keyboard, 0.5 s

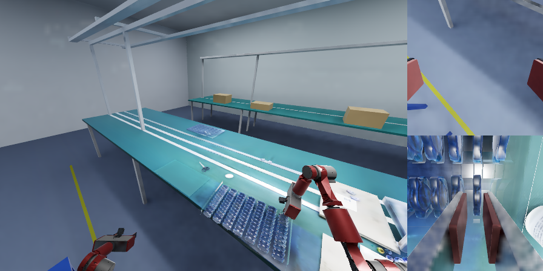R 433 662 496, -5 99 9, 55 -5 84, 14. L -432 836 483, -2 69 73, 100 3 1, 92. Base. Camera 727, 0 41 91, 100 -1 0

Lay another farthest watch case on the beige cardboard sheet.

R> d1 f4 w4 x1
